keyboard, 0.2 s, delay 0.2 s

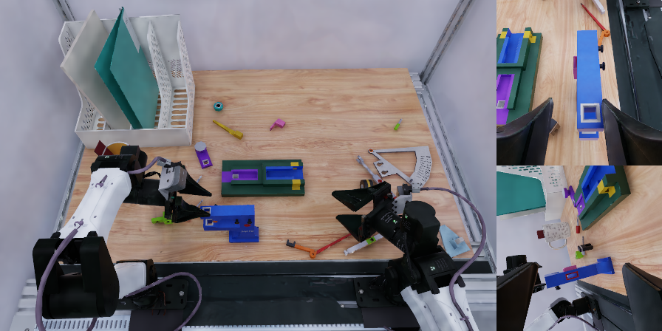R 220 789 379, -53 32 78, 25 94 -22, 83. L -104 741 364, 98 21 2, 1 3 -100, 43. Camera 920, -1 85 53, 100 1 0

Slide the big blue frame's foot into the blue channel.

L> d2 x1
